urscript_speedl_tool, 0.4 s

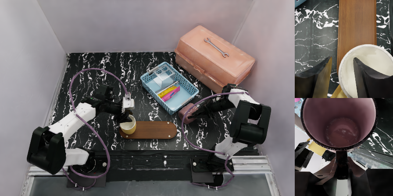R 249 852 403, -69 72 9, 48 55 -68, 14. L -85 826 382, 83 55 1, 2 -1 -100, 36. Camera 943, 0 86 51, 100 0 0

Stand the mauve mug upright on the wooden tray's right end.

speedl(in_tool([0.000, 0.000, 0.000, 0.00, 0.00, 0.00]), a=5) # right
rq_move(255) # right
speedl(in_tool([0.002, -0.001, 0.000, 0.00, 0.00, 0.00]), a=5) # left
rq_move(149) # left
